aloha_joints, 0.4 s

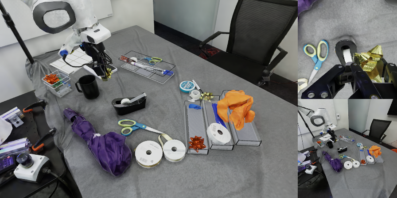R joints 5 0 -16 -145 -5 150 23, 471 -95 183, 7 -5 -100, 52 85 -1, 33. Camera 285 -726 614, 39 63 -68, 82 -57 -6
[0.091, -0.008, -0.284, -2.529, -0.084, 2.611, 0.402, 0.37]

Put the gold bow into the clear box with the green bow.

[0.118, -0.128, -0.224, -2.642, -0.151, 2.612, 0.566, 0.00]
